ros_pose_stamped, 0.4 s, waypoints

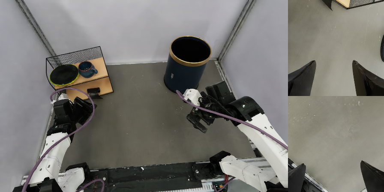R 193 -226 211, 40 30 -86, 77 -62 15, 88. L 308 285 139, 80 -13 -58, 38 -64 66, 61. Camera -98 39 858, 55 -4 -84, -7 -100 0
right_pose: {position: {x: 0.1928, y: -0.2263, z: 0.2113}, orientation: {x: -0.861, y: -0.436, z: -0.256, w: 0.046}}
right_gripper: {position: 0.0876}
left_pose: {position: {x: 0.3080, y: 0.2851, z: 0.1386}, orientation: {x: 0.820, y: 0.346, z: 0.387, w: 0.241}}
left_gripper: {position: 0.0607}

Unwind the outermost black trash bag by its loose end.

left_pose: {position: {x: 0.3489, y: 0.3034, z: 0.1211}, orientation: {x: 0.690, y: 0.508, z: 0.418, w: 0.301}}
left_gripper: {position: 0.0515}
